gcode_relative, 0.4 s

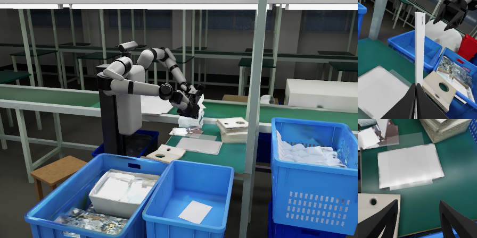R 451 -180 262, 9 72 -69, 99 -15 -3, 49. L 380 142 228, 41 -91 -12, -80 -42 43, 2. Camera 898 -1663 812, -31 89 -34, 94 33 0

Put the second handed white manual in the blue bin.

T1 G91 G1 X-2.9 Y17.4 Z11.5 A4.3 B0.8 C2.9 S48.4
T2 G91 G1 X9.4 Y-20.5 Z0.5 A1.2 B-5.1 C-2.1 S0.0
